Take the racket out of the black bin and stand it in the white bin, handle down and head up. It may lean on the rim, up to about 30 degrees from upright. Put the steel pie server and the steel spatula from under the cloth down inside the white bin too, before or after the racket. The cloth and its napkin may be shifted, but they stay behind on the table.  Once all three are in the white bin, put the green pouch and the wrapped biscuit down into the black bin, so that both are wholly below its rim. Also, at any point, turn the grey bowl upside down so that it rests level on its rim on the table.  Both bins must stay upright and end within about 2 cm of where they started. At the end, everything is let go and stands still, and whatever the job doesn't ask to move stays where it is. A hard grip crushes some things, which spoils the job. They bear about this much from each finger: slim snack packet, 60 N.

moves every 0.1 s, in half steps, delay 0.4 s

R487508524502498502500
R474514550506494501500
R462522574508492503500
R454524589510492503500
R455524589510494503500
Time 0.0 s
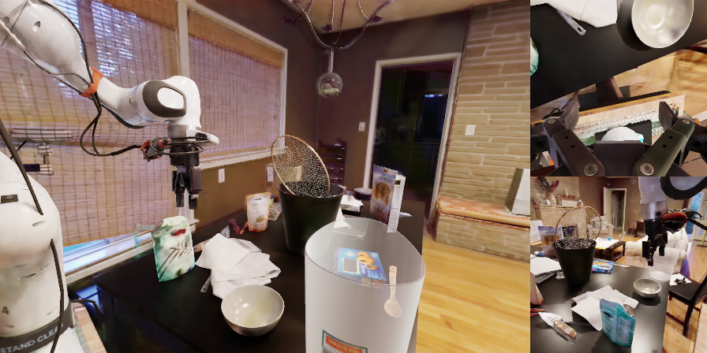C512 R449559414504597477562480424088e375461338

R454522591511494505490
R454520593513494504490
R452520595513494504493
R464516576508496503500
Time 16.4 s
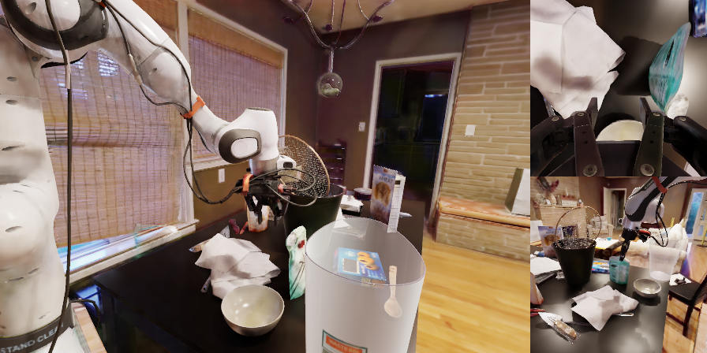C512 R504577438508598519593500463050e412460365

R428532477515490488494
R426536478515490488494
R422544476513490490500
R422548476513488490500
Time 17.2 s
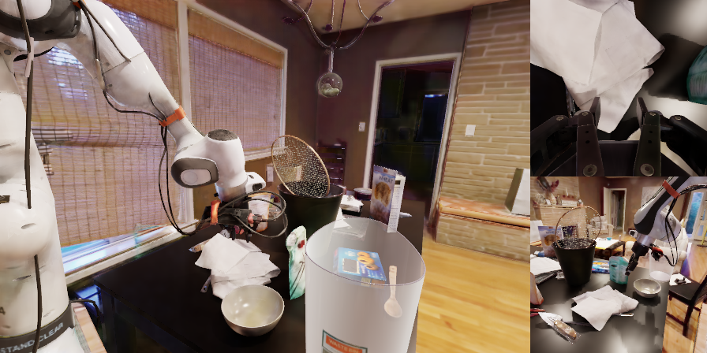C512 R482589436508593536597502474044e403458361

R458552488499492494500
R458560489497492494500
R468550490495494495500
R469558492493494495500
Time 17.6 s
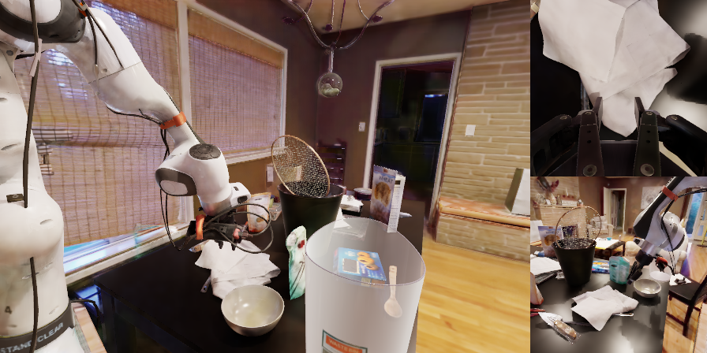C512 R472596436507590542598502479039e403458362

R466564501493494493500
R474556501495494493500
R472566502493494493500
R476570499491494495500
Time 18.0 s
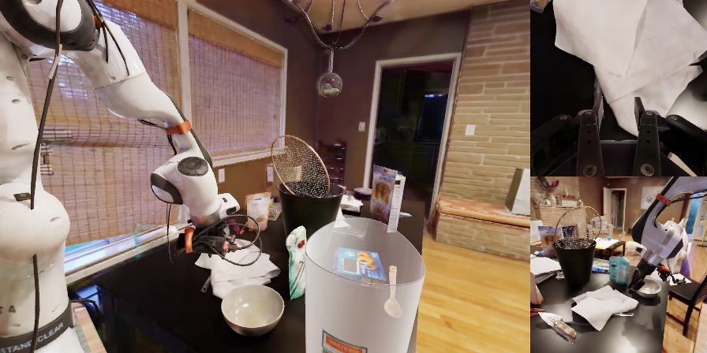C512 R464603436505590544599503484039e406459366

R482562498491496495500
R486562498491496495500
R490556497493496495500
R494550497494496497500
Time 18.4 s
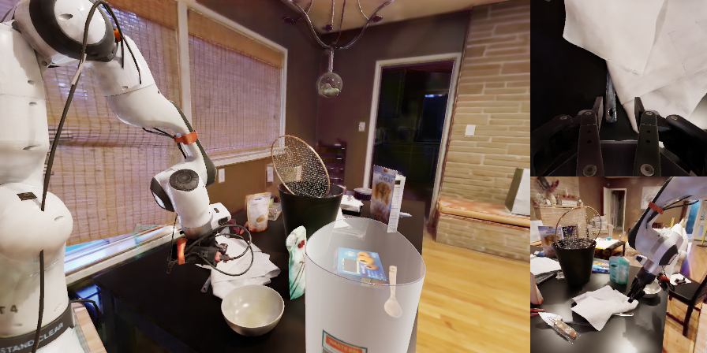C512 R457613438504589545599502487039e410461374

R497544494494498497500
R503530494
R505526491
R507522491
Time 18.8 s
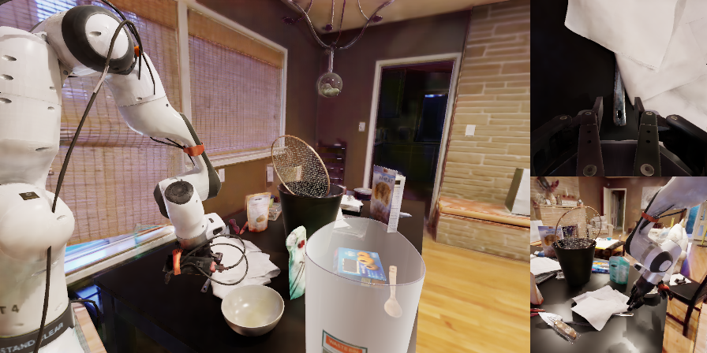C512 R454620438504590544599501489039e413464381

R507520489
R507522489
R507522489
R505522489
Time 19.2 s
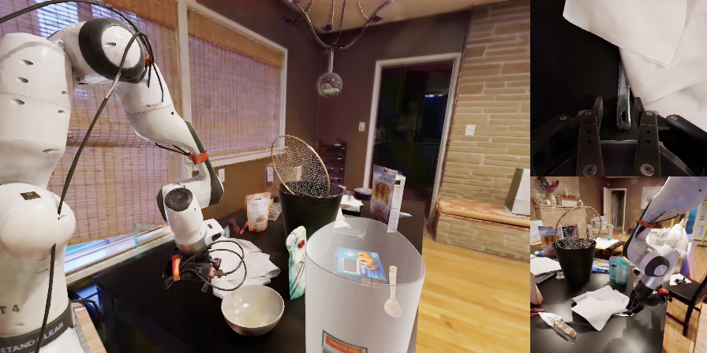C512 R453625439504590543599501489039e416467386

R505516489
R506510487
R506504487
R506502487
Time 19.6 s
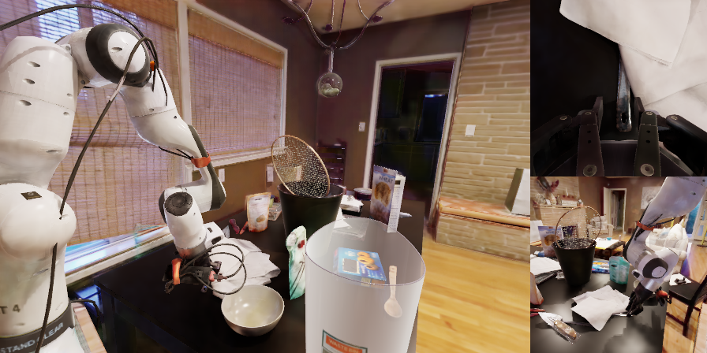C512 R453627439504590543599501489039e417468388

R506500487
R504500487
R503500490
R501500490
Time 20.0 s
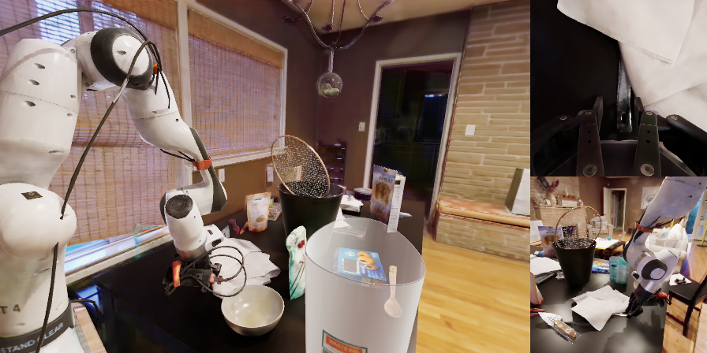C512 R453629439504590543599501489039e418469389

R499500492
R499500492
R499500492
R499500494
